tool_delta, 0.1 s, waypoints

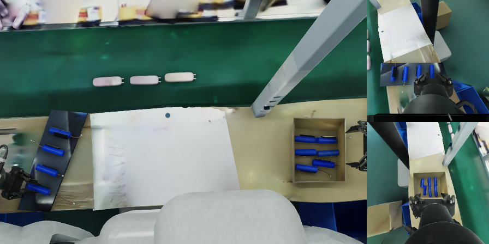R 464 1175 136, -28 96 1, 5 0 100, 89. L -440 1273 26, 36 93 -13, -31 -1 -95, 22. Camera 1321, 0 98 18, 100 0 0

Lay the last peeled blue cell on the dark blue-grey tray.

R500500500500500499501 L495499503500499500513
